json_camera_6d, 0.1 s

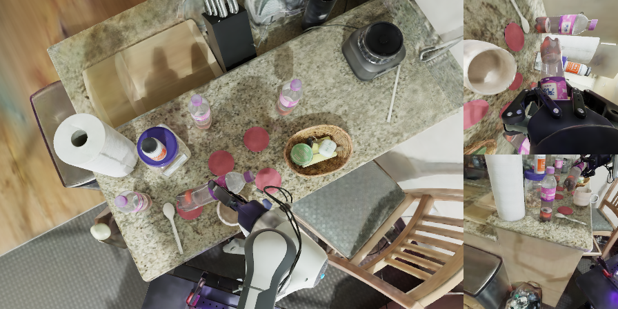R -38 90 895, -67 -48 57, -47 -32 -82, 59. Camera 1079, 0 -16 -99
{"arm": {"position": [-0.038, 0.090, 0.895], "rotation": [-0.571, 0.821, 0.010, -0.470, -0.317, -0.824], "gripper": 0.059}}

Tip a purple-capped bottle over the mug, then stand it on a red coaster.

{"arm": {"position": [-0.064, 0.130, 0.884], "rotation": [-0.620, 0.777, -0.108, -0.305, -0.365, -0.880], "gripper": 0.019}}
